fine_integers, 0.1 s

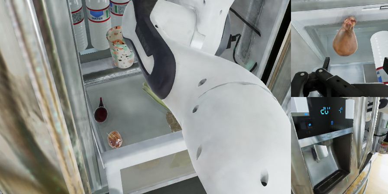R 847 -127 312, 71 0 -71, 3 100 3, 88. Camera 156 121 812, 65 -19 -74, -27 -96 1
84718,-12670,31166,525,23549,149,8840

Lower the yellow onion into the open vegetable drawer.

85531,-13519,31138,812,23320,-295,8840
